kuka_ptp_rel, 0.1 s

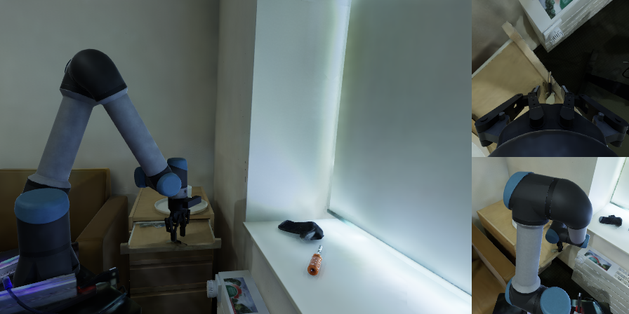R joints -198 -70 131 -151 -90 60, 457 -5 39, 0 0 -100, -98 -21 0, 48. Camera -284 -845 508, 79 60 -14, 61 -79 2

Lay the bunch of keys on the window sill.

PTP_REL {A1 0.01, A2 0.13, A3 -0.04, A4 -0.09, A5 0.00, A6 0.01}
GRIP(47.7)
